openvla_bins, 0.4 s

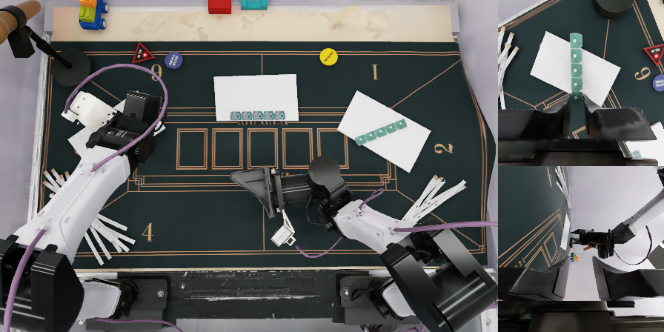R -22 31 684, -99 15 8, -10 -10 -99, 50. L -294 -74 759, -59 -24 77, 47 -88 9, 23. Camera 813, 1 -12 -99

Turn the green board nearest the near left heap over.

128 128 127 129 127 128 137 128 128 128 128 128 128 44
